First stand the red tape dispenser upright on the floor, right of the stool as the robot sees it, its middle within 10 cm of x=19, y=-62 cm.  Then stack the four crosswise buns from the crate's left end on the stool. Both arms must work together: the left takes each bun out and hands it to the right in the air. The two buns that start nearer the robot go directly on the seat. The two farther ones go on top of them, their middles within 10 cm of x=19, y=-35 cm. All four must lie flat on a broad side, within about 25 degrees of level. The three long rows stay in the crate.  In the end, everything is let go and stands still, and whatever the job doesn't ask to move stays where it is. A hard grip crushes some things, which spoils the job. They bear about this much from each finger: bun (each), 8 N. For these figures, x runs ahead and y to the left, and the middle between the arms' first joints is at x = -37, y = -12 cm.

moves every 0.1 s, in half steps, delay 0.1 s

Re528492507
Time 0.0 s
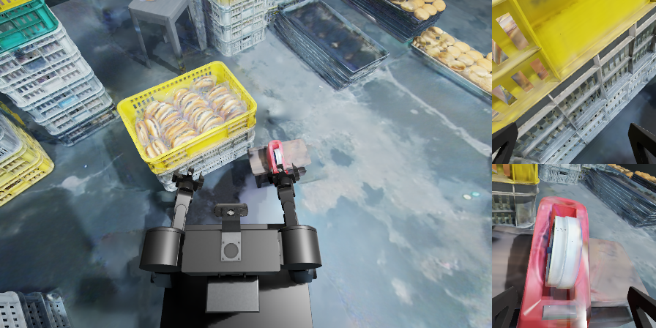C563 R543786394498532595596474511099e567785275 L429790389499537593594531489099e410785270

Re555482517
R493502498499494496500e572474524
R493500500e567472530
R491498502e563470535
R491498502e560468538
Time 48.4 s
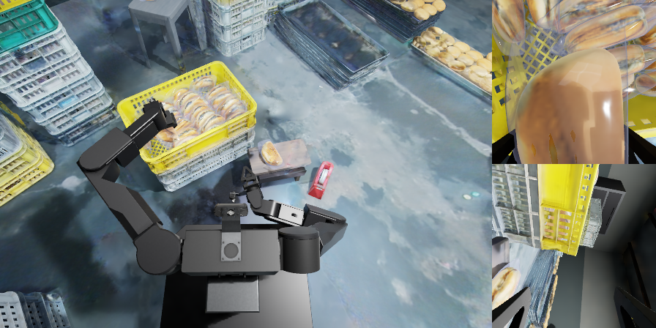C563 R500763376473505596482402500075e591762319 L409743417494599515592499538079e379682344

R502492506 L584492500504514495500
R502496503 L560494498502512496500
L559498496500510497500
L568500497502508496500
L588500498502512496500
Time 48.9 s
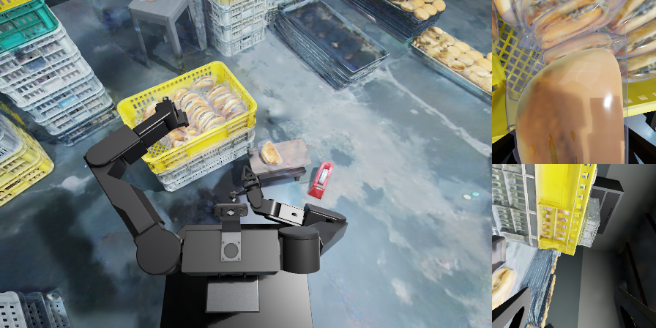C563 R500762376473504596481402499075e591761320 L423741417497598519594496533079e384682348

L568502495499512496500
L559502496502512496500
L564502495502510496500
L580504491501510494500e535502524
L567504493499510496500
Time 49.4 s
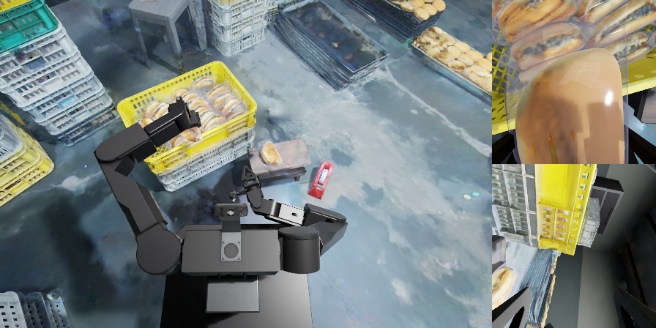C563 R500762376473504596481402498075e591761320 L437741416502598520596493527079e389683352

L557504493500512497500
L560510493503510498500
L576516489502512496500
L565514487499512496500
L558518484499510496500
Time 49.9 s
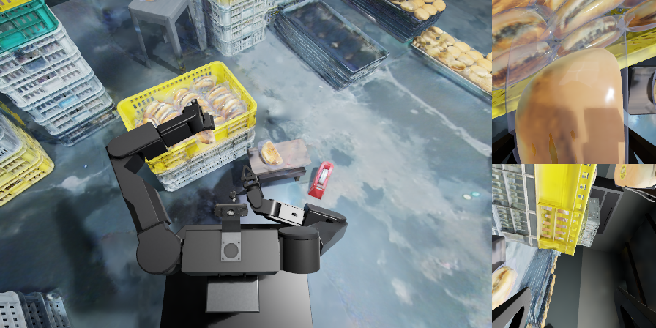C563 R500762377473504596481402498075e591761320 L452743415505598520598491519079e397685357

L558524484501508494500
L571536478498510494500
L559526479498510497500
L556522481499510496500
L557526483501510494500
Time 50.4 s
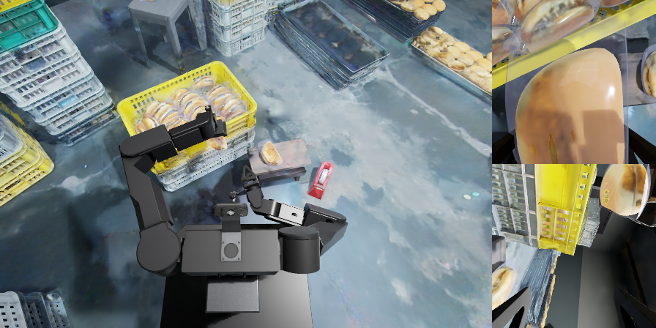C563 R500762377473504596481402498075e591761320 L464749412509598520598488513079e403691360

L567540476501510494500
L553530478499510496500e526540511
L553524478499510496500
L557526486502508496500
L565532480501510494500
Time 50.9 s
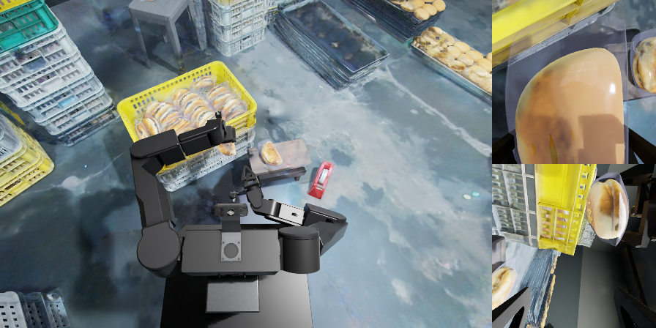C563 R500762377473504596481402498075e591761320 L475756408513597520599485508079e408699363

L553526481499508496500
L536518488500506497500
L532512493503504498500
L536516491500504497500
L533518491500506497500
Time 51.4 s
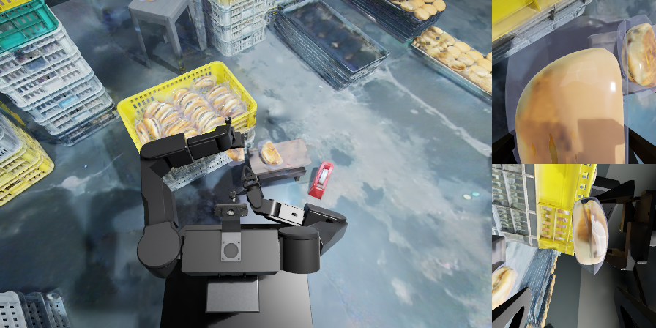C563 R500762377473504596481402498075e591761320 L486762404517597519598483502078e414705365

L522512496
L516508498
L519508499500502497500
L520508497
L516508501
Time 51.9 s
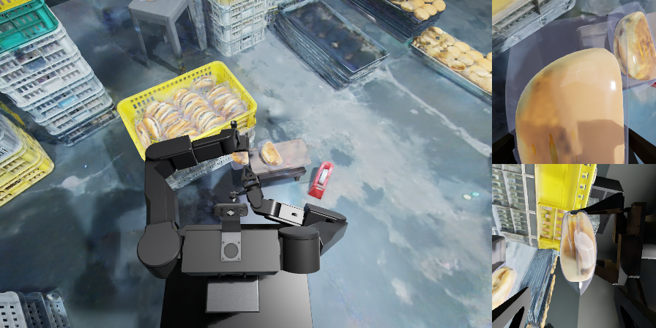C563 R500762377473504596481402498075e591761320 L490765403518597519598482499078e417707365

L514508502
L511506504
L504504505
L500500507
L500500507
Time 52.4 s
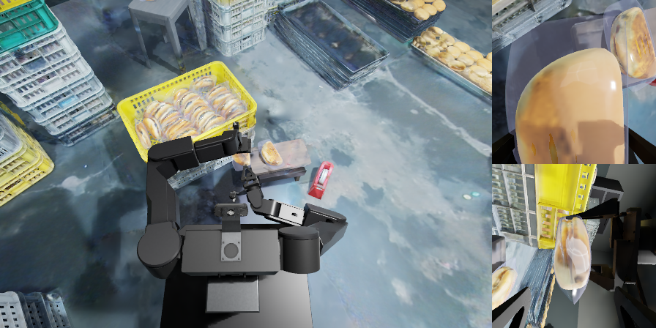C563 R500762377473504596481402498075e591761320 L492766402519597518598481498078e419709365

L500500507
L502500506
L502502503
hold
hold
hold
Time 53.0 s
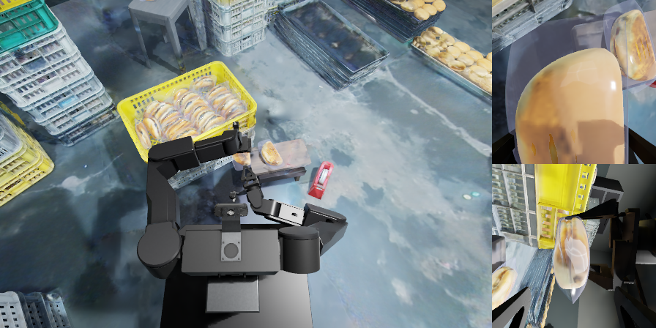C563 R500762377473504596481402498075e590761321 L492766403519596519598481499078e419709365

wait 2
R491502529496502508500
R482504550492502513500
R482502560494504512500
R482502550498502507491
R488504541498502504491
R489504536498502501494
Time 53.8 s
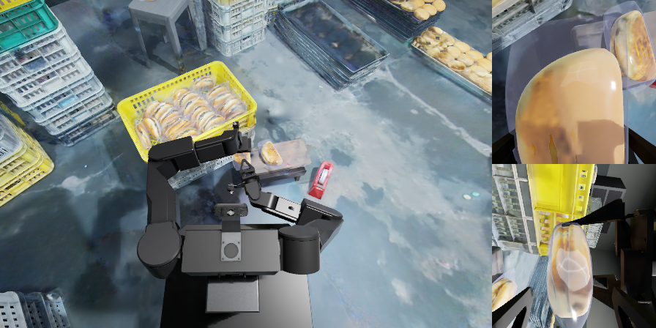C563 R497763386473505596487401502066e588761324 L492766403519596519598481499078e419709365

R489502528
R491502524
R491504522
R491500522
R490498520
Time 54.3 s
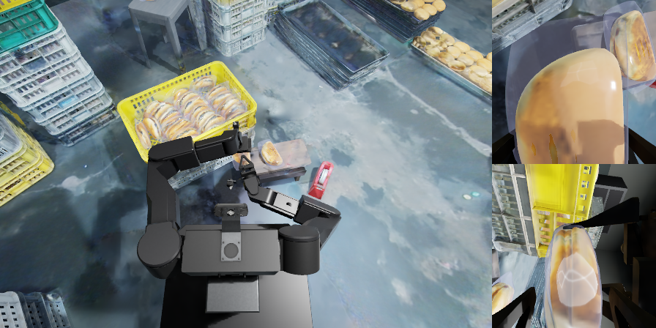C563 R496763391473505596487401502066e586761326 L492766403519596519598481499078e419709365

R490500520
R491500514
R492500509498502504470
R494500505498502504470
R494500505498500504483
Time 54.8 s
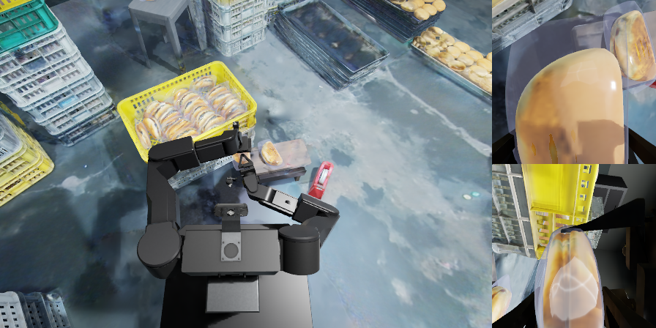C563 R496763393473505596487401502038e585761327 L492766403519596519598481499078e419709365

R494500505
R495500504
R495500504
R496500501
hold
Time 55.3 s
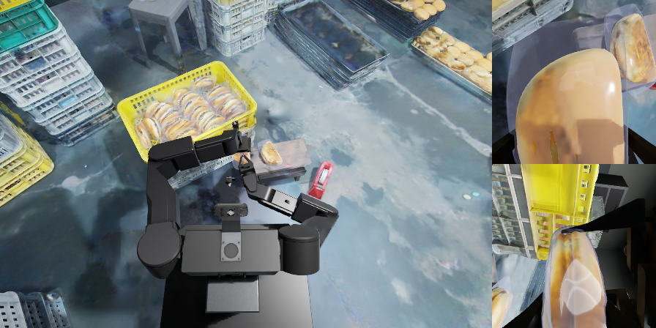C563 R495763394473506596488401502037e584761328 L492766403519596520598481500078e419709365

hold
hold
L502500499500502500522
L502500499500502500522
L500500500500500500513
hold
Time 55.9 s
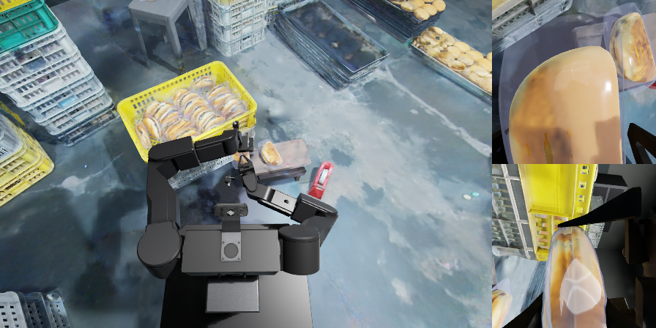C563 R495763394473505596489401502037e584761327 L492766403519596519598481499099e419708365

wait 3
R517522510 L494470495
R530544517 L486440491
R549564526496502495500 L484416492
R542558516494504492500 L485432503507500500500
R550534518494502495500 L467452512507496502500
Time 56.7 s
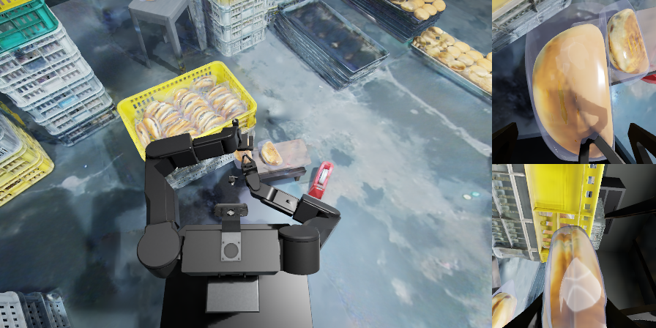C563 R500770398472506596489401503037e588760325 L491755401518596520598482499099e417702365

R560516521494498499500 L451458514506492505500
R588514532495502496500 L433446524509488508500
R563512525496504495500 L454460519506494505500
R554508522498502497500 L455478520508492507500
R553508521496496501500 L441488524507488510500
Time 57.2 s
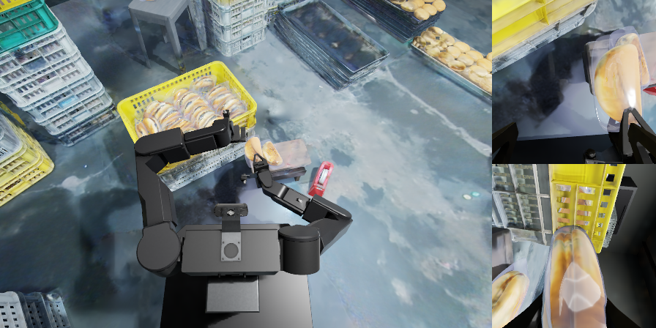C563 R510774401468511594490401508037e596755322 L482748405513596524599485504099e411694364

R581512529495500496500 L422482533508486511500
R569512526496504495500 L443476530509490508500
R561506525498504497500 L445478530507488510500
R557502527496498501500 L435482533508486511500
R582504534496500498500 L420476544511482512500
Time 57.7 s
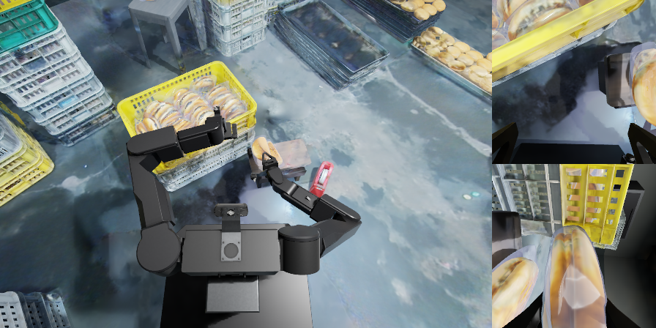C563 R522777405464516592491401514037e602750319 L470745410504596529599493511099e407689362

R571500532499504496500 L434480536508484507500
R563502528499504496500 L435482533506486508500
R560504528496498498500 L428484533508486511500
R582504534495500496500 L411478541511480512500
R573498531499506496500 L433482530508484507500
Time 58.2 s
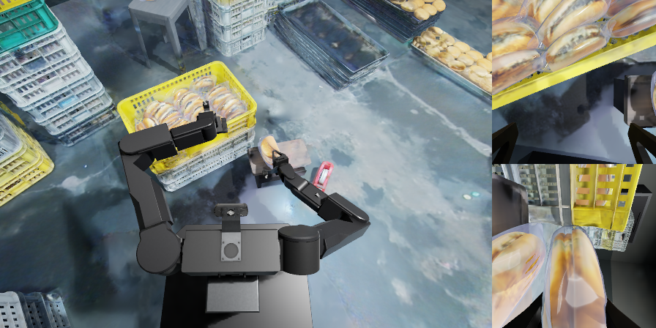C563 R535780410462521590491402519037e607745317 L457743416495594534598499519099e403686360

R566498529500504497500 L435488523508486507494
R560504528497498500500 L425492523509486508494
R583506535495502496500 L405492526508484511500
R573498531499506496500 L428490521506488508500
R549516526499504496500 L434490519508488507493
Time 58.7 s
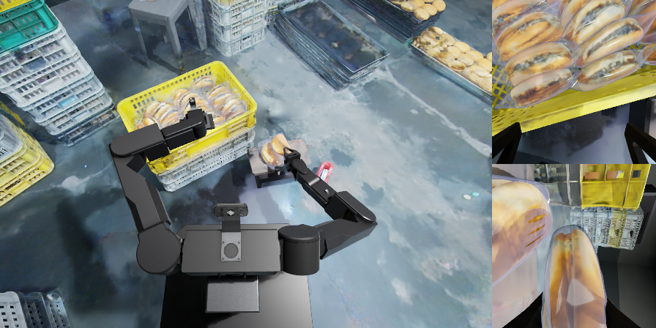C563 R551782416462525589490403523037e610741317 L441743420484591537596504529093e397684357

R527540523496498498500 L424494519508488507493
R530558527494500499500 L406498517506484508500
R518540521 L423498514505486506500
R508520511 L432498513505488506494
R501500504 L425498516509488508494
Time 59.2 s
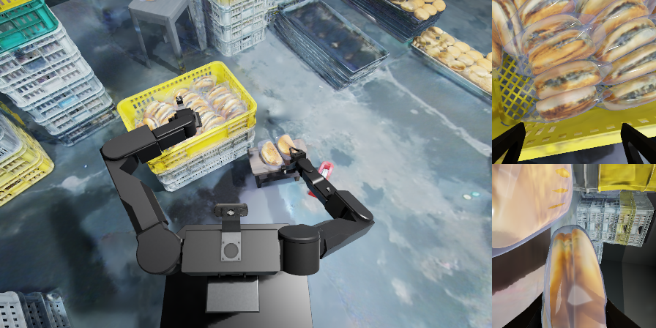C563 R556791419461527588489404525037e609742318 L429743423478589540594507535084e392684354

R498496504 L405502516507484510500
R498496504 L424502509504486505500
R498496504 L429504508505488506493e474514485
R498498504 L424506511506488508493
L409516508502484506500
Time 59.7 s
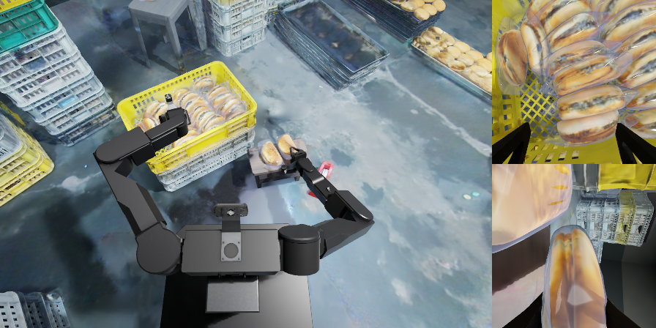C563 R556790420461527588489404525037e609742318 L413743426469584544590512541072e387685351

L428506506502486503500
L429502508504488505494
L423506510505488506494
L403510510506484508500
L424510504502486506500
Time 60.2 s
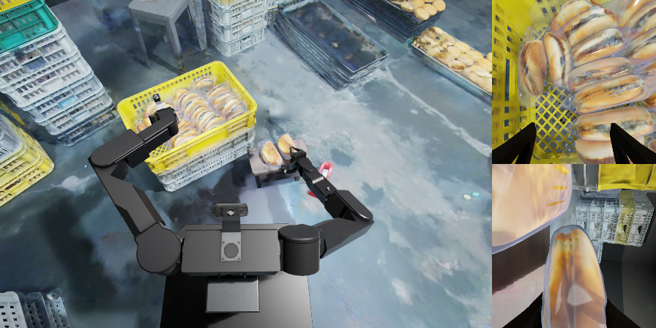C563 R556790420461527588489404525037e609742318 L400743429463581545587513547066e383687348

L428516503502486506494
L424520511506488508494e487532492
L410532509504484509500e484540492
L428528501502484503500
L438526506504486505500
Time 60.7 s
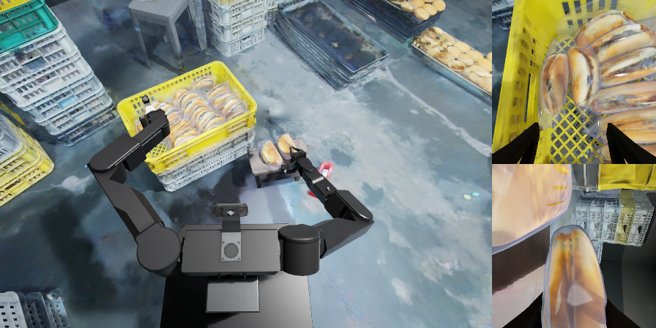C563 R556790420461527588489404525037e609742318 L386749431455577545582517554060e380693347

L441532514506488505500
L432550513505484506500
L446540505501486504500
L466530508502490503500
L472522513505494504500
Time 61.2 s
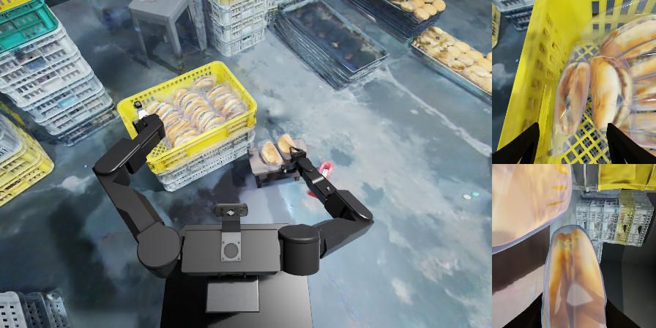C563 R556790420461527588489404525037e609742318 L373757434447572544576518562060e381701347

L473530507501492502500
L471528501501492502500
L475518503501494502500
L478514504501494502500
L481512504501494502500
